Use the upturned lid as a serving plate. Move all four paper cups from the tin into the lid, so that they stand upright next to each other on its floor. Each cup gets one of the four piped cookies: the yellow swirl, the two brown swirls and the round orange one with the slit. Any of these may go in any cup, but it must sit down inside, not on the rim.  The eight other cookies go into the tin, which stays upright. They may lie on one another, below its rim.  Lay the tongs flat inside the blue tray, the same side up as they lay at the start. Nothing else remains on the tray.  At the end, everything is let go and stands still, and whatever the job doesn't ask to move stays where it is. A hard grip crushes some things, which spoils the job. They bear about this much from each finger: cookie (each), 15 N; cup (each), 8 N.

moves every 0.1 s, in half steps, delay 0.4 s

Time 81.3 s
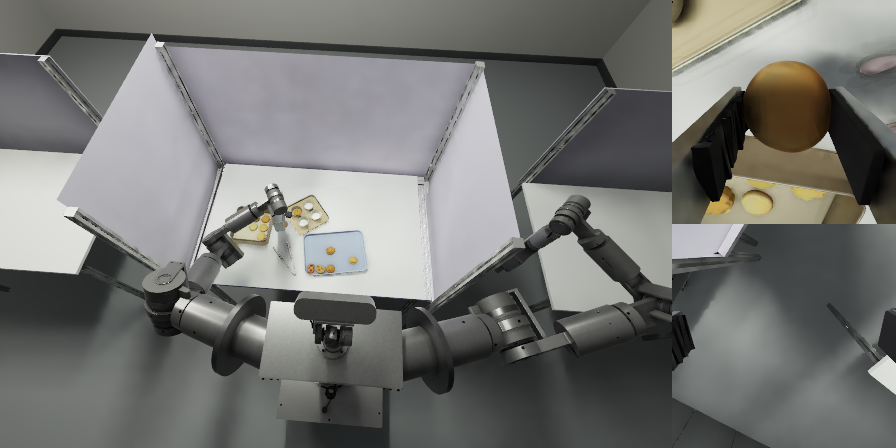C563 R659772350501600501582499558096e719712301 L429843429500600500521500402039e372796382

L381520543500462500500
L392534536500468500500e456508479
L406546531500472500500e468512480
L449552516500484500500
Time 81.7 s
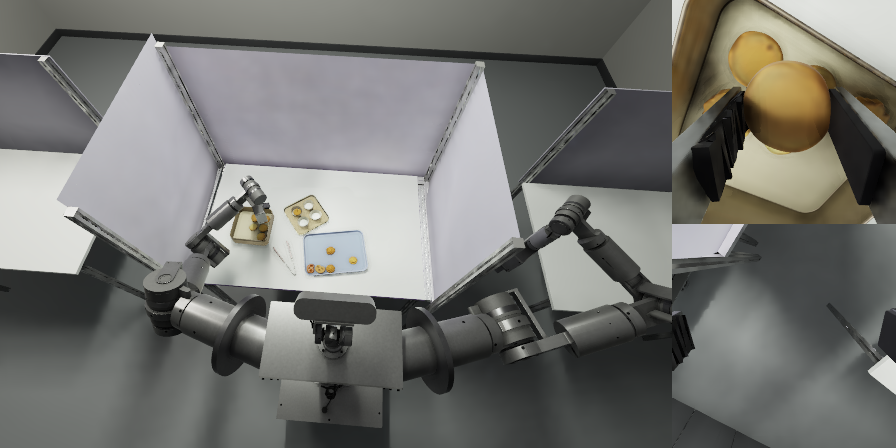C563 R659772350501600501582499558096e719712301 L406845438500600500545500411039e359796380

L480554504
L494538498
L498520498
L500508500500498500505
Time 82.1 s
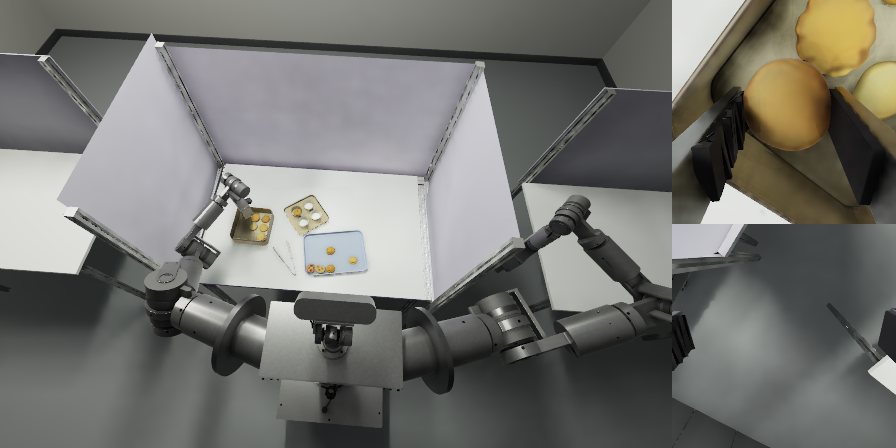C563 R659772350501600501582499558096e719712301 L387856445500600500562500422039e351797376

L500502500500498500505
hold
hold
hold
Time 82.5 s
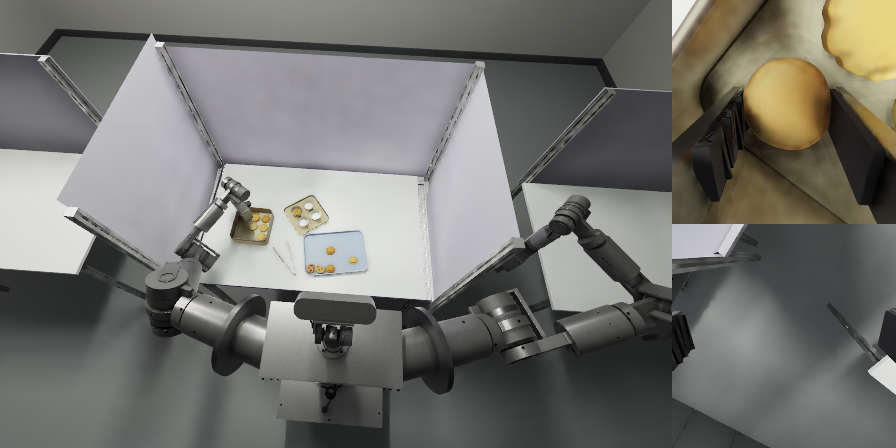C563 R659772350501600501582499558096e719712301 L386860445500600500563500422041e351799375

hold
L500484500
L500466500
L521450492500502500500
L541440485
L578450472502504500507
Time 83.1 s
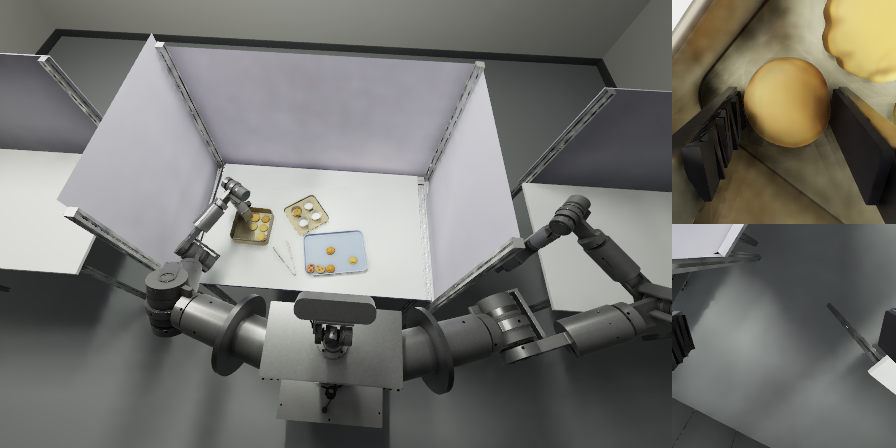C563 R659772350501600501582499558096e719712301 L387859445500600500563500422043e351798375

L607462458500508500507
L617474453500508498500
L619482453502508498500
L618488449500508500500
